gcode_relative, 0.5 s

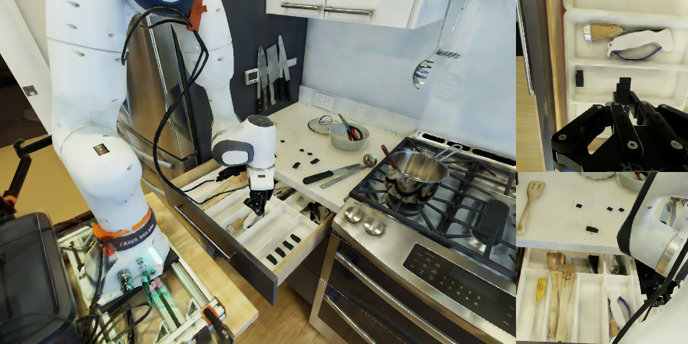R 362 -106 -7, -1 1 -100, 100 3 -1, 18. Camera -77 -525 638, 56 55 -62, 69 -72 -1

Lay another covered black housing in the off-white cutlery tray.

G91 G1 X-12.1 Y-7.1 Z-93.1 A-0.1 B-0.1 C-0.1 S0.0
